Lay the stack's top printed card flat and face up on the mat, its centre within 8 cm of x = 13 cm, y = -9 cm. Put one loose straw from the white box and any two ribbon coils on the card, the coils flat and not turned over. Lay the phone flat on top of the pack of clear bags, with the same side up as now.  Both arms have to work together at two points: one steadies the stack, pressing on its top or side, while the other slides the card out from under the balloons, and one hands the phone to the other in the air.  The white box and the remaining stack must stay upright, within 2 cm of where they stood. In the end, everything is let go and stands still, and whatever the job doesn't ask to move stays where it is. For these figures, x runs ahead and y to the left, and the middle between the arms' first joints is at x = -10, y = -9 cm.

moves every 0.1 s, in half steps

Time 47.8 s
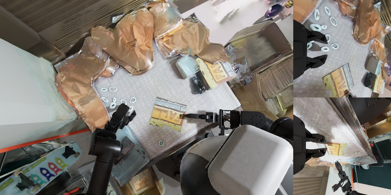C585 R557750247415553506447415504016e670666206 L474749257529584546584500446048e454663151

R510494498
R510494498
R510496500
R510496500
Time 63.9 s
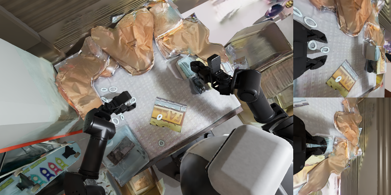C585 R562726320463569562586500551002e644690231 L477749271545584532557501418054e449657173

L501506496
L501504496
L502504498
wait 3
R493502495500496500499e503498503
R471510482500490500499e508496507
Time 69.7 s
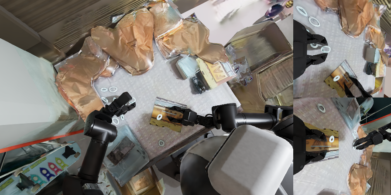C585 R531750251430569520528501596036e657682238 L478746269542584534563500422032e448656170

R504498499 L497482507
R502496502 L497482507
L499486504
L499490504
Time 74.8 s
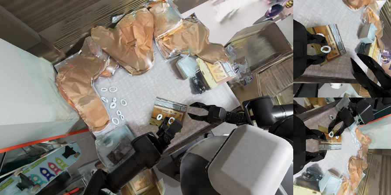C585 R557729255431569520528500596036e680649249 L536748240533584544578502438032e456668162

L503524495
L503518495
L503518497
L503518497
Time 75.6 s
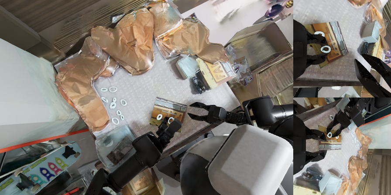C585 R557729255431569520528500596036e680649249 L536754240533584543578501438032e457670162

L501506496500500500515
L502504498500500500515
L501504496500500498511
L501502496
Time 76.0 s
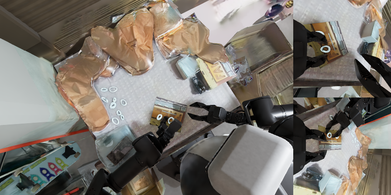C585 R557729255431569520528500596036e680649249 L536754240534583544578501438045e457670162

L499504494
hold
hold
L500488500500500500525
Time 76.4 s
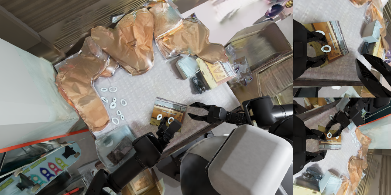C585 R557729255431569520528500596036e680649249 L536755239534584543578501438048e457670162

L500476502500500500525
L499466506500500500519
L498472509502500502507
L498484509
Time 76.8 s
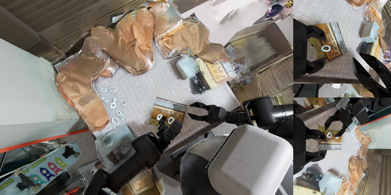C585 R557729255431569520528500596036e680649249 L536750239533584543578501438070e457669162

L499494504
L499496504
L499496504
L499496504
L499496504
L499496504
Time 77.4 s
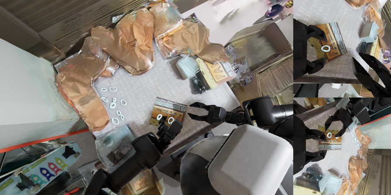C585 R557729255431569520528500596036e680649249 L536750239533584543578501438070e457669162

hold
hold
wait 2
Le501500496
L500496500499498496500e501500487
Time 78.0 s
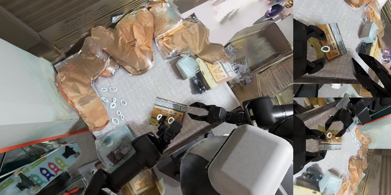C585 R557729255431569520528500596036e680649249 L536749239533584543578501438070e457669162

L500490500501496494500e505502476
L495484503502492491500e507502466
L492480502502490491500e509500457
L484478500502490491500e509498449
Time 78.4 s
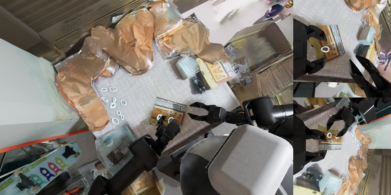C585 R557729255431569520528500596036e680649249 L535747240536582546581497442070e458669156

L476476495502492491500e510494443
L466476493503490493500e511488438
L459476489501490496500e511484436
L453476484502492498500e509476437
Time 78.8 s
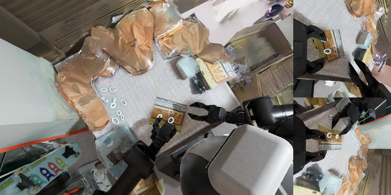C585 R557729255431569520528500596036e680649249 L528741238537579549584494446070e460666143

L448478479500494500500e507470439
L446478471500496502500e506464441
L446480469499500506500e504460446
L450480466497502507500e500458455
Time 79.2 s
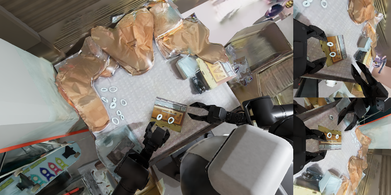C585 R557729255431569520528500596036e680649249 L518736232535580549585495447070e461659132

L454480467499504506500e499456459
L460480468500506508500e497454466
L468482466498508509500e494458475
L474482473498510509500e494464483
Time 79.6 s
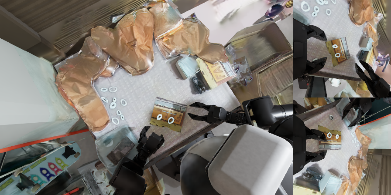C585 R557729255431569520528500596036e680649249 L511732226534582547582499443070e460651125

L480486476497510507500e495470489
L486488481497508505500e494476491
L491492486497506505500e495482495
L494494491e498490498
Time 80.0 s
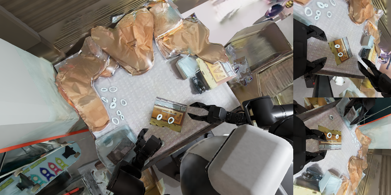C585 R557729255431569520528500596036e680649249 L509730223533584543579501438070e459646124

L497498497e500494498
hold
hold
hold
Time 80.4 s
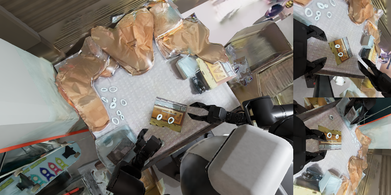C585 R557729255431569520528500596036e680649249 L508730223533584543579501438070e459646124

hold
hold
hold
hold
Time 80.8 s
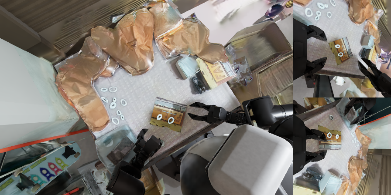C585 R557729255431569520528500596036e680649249 L508730223533584543579501438070e459646124

hold
hold
hold
hold
